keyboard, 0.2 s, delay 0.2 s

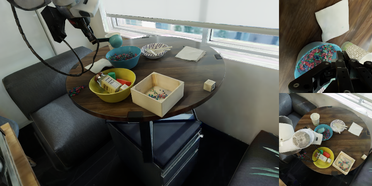R -220 217 673, 1 84 55, -45 -49 75, 5. Camera 386, -7 61 79, 99 12 0

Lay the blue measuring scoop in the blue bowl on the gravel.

> a1 f19 x5
